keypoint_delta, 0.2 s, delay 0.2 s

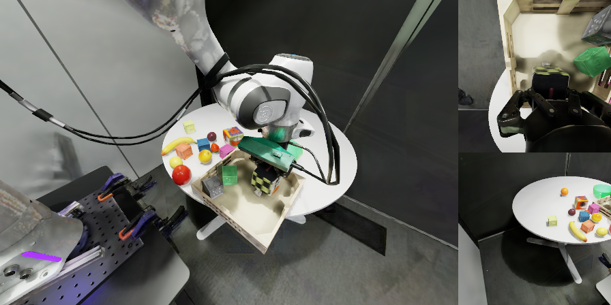R 125 393 333, 0 100 -1, -76 1 65, 68. Camera 468, -1 65 76, 100 2 0

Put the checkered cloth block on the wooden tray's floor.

R501502502469500527530499474
